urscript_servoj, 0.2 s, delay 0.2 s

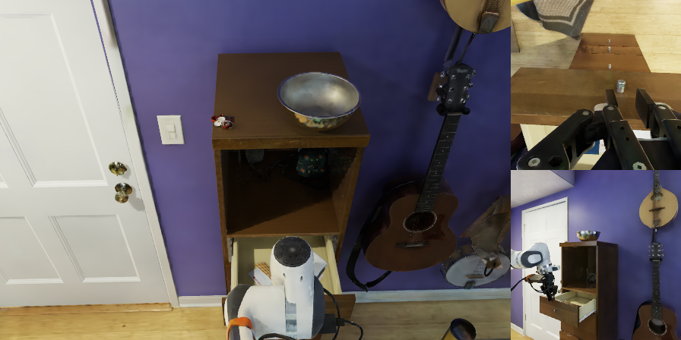R joints 1 -47 -15 -169 -18 133 -3, 326 -76 232, 19 -6 -98, -7 99 -8, 25. Camera -207 2 1199, 74 2 -68, 3 -100 0
servoj([0.0128, -0.8281, -0.2614, -2.9477, -0.3095, 2.3205, -0.0509])
rq_move(182)

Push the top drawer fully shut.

servoj([0.0181, -0.8075, -0.3349, -2.9992, -0.3025, 2.4130, -0.0778])
